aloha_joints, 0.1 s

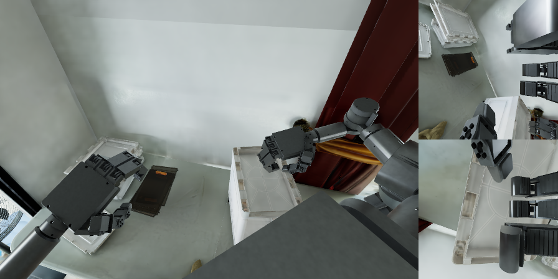R joints -95 48 -68 91 118 -88 90, 338 -485 373, -5 1 -100, -77 -64 4, 10, tips -62 -80 124, -59 -93 117, -36 -110 118, -6 -90 64. L joints -97 -88 -66 97 -112 -40 -67, 408 0 500, 24 -39 -89, 70 -57 43, 60, tips -58 77 133, -67 142 127, -47 171 130, -11 105 32. Torso joints 238. Base. Head -30 41. Camera 46 -28 931, 66 -38 -66, -50 -87 0
[-1.685, -1.531, -1.149, 1.700, -1.948, -0.706, -1.170, 0.46, -0.058, 0.077, 0.133, -0.067, 0.142, 0.127, -0.047, 0.171, 0.130, -0.011, 0.105, 0.032, -1.660, 0.837, -1.193, 1.584, 2.064, -1.528, 1.576, 0.08, -0.062, -0.080, 0.124, -0.059, -0.093, 0.117, -0.036, -0.110, 0.118, -0.006, -0.090, 0.064, 0.238, 0.000, 0.000, 0.000, -0.523, 0.717]

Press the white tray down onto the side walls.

[-1.685, -1.531, -1.149, 1.700, -1.948, -0.706, -1.170, 0.48, -0.059, 0.078, 0.133, -0.067, 0.141, 0.127, -0.046, 0.170, 0.130, -0.011, 0.105, 0.032, -1.693, 0.838, -1.151, 1.597, 2.066, -1.524, 1.580, 0.00, -0.063, -0.084, 0.119, -0.058, -0.089, 0.113, -0.032, -0.098, 0.102, -0.006, -0.090, 0.064, 0.238, 0.000, 0.000, 0.000, -0.522, 0.717]
